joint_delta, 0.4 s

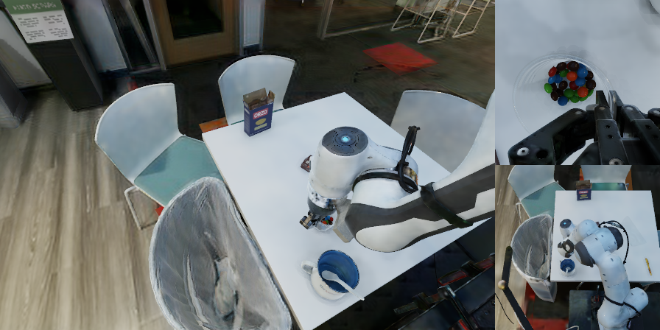R joints 31 34 -3 -124 -14 155 24, 490 239 60, 3 -14 -99, -27 95 -14, 8. Camera 286 562 672, 59 -29 -76, -43 -90 2

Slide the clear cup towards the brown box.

R369483594476585536373499
